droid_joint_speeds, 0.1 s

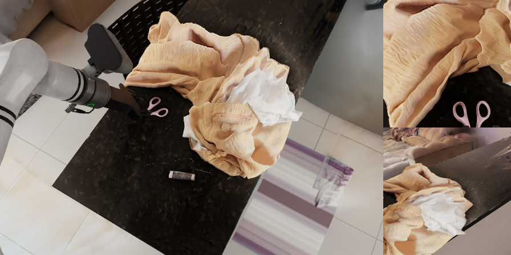R joints -39 58 2 -124 -50 -90 186, 233 -323 216, 76 21 -61, 27 -96 0, 62. L joints 89 67 -15 36 33 72 -121, 496 95 48, 18 -46 -87, -93 -37 0, 31. Camera 125 47 738, 40 -7 -91, -17 -98 0

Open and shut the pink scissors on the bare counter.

[0.00, 0.00, 0.00, 0.00, 0.00, 0.00, 0.00, 0.00, -0.04, 0.20, 0.01, -0.15, 0.02, -0.05, -0.01, 0.51]
